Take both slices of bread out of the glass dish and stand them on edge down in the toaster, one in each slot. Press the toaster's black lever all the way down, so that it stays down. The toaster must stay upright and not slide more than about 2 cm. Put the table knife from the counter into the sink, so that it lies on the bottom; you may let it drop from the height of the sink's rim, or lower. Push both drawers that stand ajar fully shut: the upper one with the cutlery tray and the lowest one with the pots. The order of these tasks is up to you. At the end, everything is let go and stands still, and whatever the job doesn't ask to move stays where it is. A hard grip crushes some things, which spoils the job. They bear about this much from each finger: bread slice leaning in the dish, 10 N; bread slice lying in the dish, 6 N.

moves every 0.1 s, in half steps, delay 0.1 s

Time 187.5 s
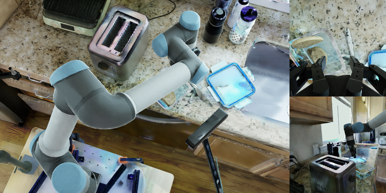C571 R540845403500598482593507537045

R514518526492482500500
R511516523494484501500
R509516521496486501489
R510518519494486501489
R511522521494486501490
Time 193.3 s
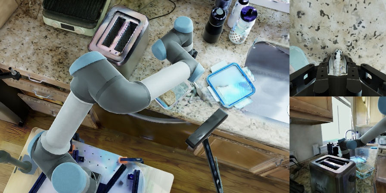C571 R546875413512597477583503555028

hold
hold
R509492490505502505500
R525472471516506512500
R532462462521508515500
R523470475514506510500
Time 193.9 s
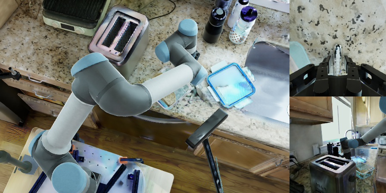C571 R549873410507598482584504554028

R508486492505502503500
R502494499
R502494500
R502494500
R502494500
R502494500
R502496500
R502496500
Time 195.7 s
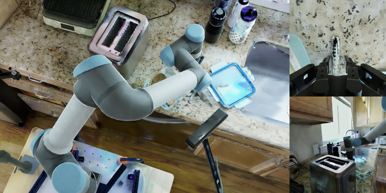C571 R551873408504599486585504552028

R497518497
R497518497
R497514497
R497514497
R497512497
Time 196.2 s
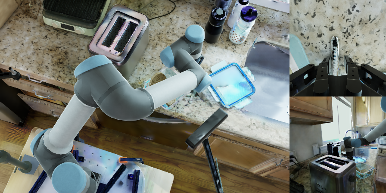C571 R551874408504599486585504552028

R497512497
R496508499500500502472
R498506500500500500472
R498502500500500500473
R499500498498500500485
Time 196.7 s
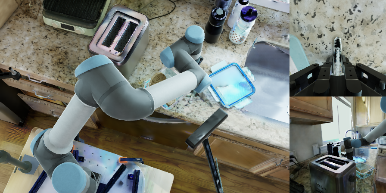C571 R551875408504599486585504552016

R499500498498500501484
R498500500500500500484
hold
hold
hold
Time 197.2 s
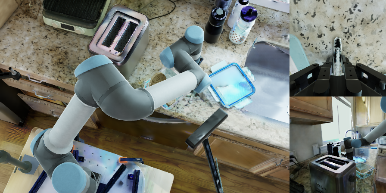C571 R551875408504599486585504552016

hold
R500488500
R500476500
R501466502
R503462503
R505460505
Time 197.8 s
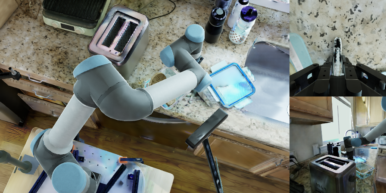C571 R551872407503599486585505552016

R505470503
R505480503
R503488503
R503488503
R503488503
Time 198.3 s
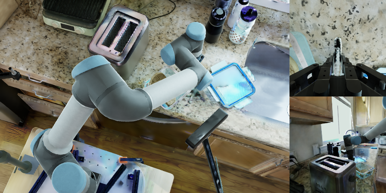C571 R551869408503599486585505552016

R503492503
R501496502
hold
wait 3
R582452474503512488490
R732360407507532463490
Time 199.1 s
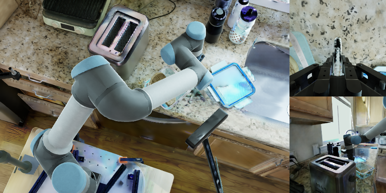C571 R553867408504599486585504552016

R710374414506528466490
R681382403504526468490
R572450456501512486490
R554462463500508490490
hold
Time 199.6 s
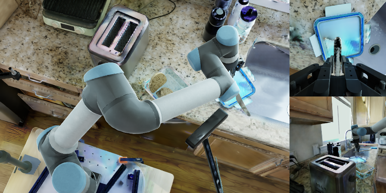C571 R589843391523596487592482535016

hold
hold
hold
R515504506502502499490
R550514524506502491490
R600532548510502482490
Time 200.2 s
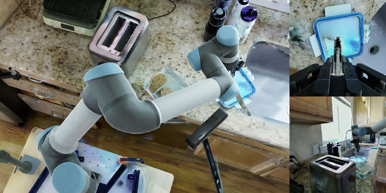C571 R591843392524596488592481535016

R644550569514504475490
R672568580518504467490
R681582584521506462490
R675594579524506460490
R660598569524506460490
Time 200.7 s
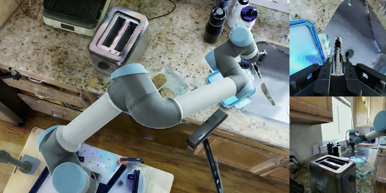C571 R626855409547588500585455528016

R635600555524504460490
R606596540521504464490
R576586524520504470490
R550570514516504477490
R527548506510502486490
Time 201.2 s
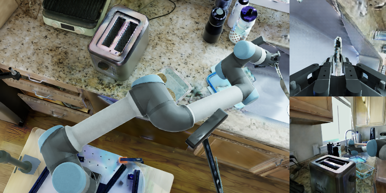C571 R652873420571570512568428515016

R510528500
R502516499
R500512498
R500510498
R499512498
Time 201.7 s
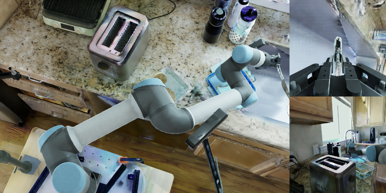C571 R655876420574566514565425512016

R499512498
R499508498
R500506498
hold
hold
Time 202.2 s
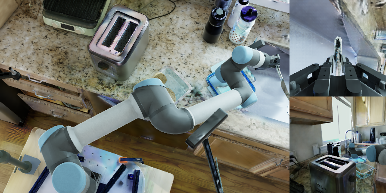C571 R655878420574566514565425512016

hold
hold
R498494500500500500514
R496490501500500500513
R490480500500500500522
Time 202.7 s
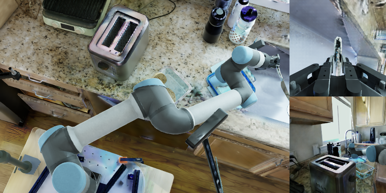C571 R655878420574566514565425512019

R486470499500500500516
R484464500500500500509
R483462502
R488472505
R486470505500500498522
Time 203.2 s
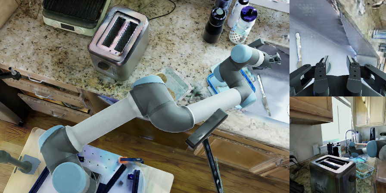C571 R652873419573567513566426513038

R486470505500500498522
R481462502500500498521
R483462502500500498509
R483462504
R488474505
